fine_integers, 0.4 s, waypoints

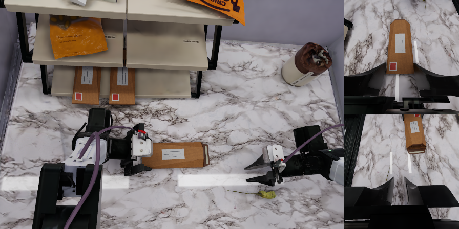R 268 -147 52, -2 88 -48, 100 -1 -7, 29. L 330 149 18, 1 -93 -37, -100 -1 0, 80. Camera 144 210 858, 35 -15 -92, -3 -99 15
26770,-14719,5230,-15942,-15181,-8710,2936,33002,14914,1825,14878,-14761,10104,7959

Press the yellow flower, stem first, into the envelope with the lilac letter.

23240,-18400,7080,-16107,-15338,-9448,4430,32989,14911,1825,14871,-14750,10113,6686
